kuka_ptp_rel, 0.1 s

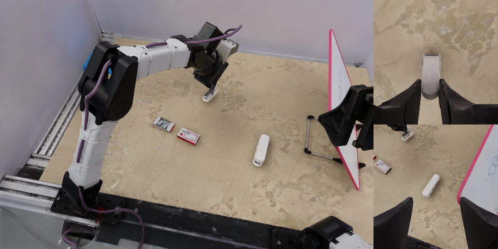R joints 35 41 78 -62 14 6, 175 -229 359, 85 30 -43, 34 -94 0, 61. L joints -31 125 102 -30 2 2, 462 23 80, 49 -34 -80, -56 -83 1, 22. Camera -123 1 711, 54 10 -84, 18 -98 0

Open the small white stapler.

R: GRIP(62.4)
L: PTP_REL {A1 -0.03, A2 0.52, A3 0.67, A4 0.38, A5 -0.07, A6 0.01}
L: GRIP(15.7)
